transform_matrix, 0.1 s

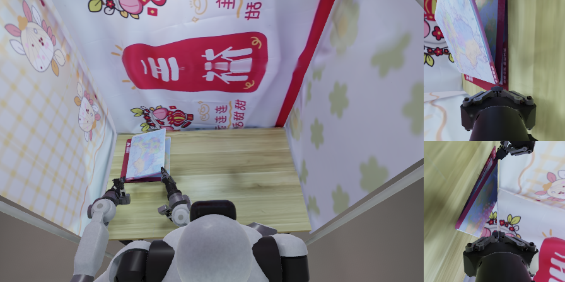R 494 238 88, 90 41 -15, 0 34 94, 2. L 485 450 7, 80 1 -61, -60 -1 -80, 0. Camera -85 5 1203, 55 -2 -84, -4 -100 0
right matrix: -0.434 0.004 0.901 0.494 0.848 0.340 0.407 0.238 -0.305 0.940 -0.151 0.088; gripper: 0.002
left matrix: 0.016 -0.605 0.796 0.485 -1.000 -0.012 0.011 0.450 0.003 -0.796 -0.605 0.007; gripper: 0.000

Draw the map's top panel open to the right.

right matrix: -0.435 -0.002 0.900 0.494 0.846 0.341 0.410 0.230 -0.308 0.940 -0.146 0.129; gripper: 0.000
left matrix: 0.020 -0.612 0.791 0.483 -1.000 -0.013 0.015 0.451 0.001 -0.791 -0.612 0.003
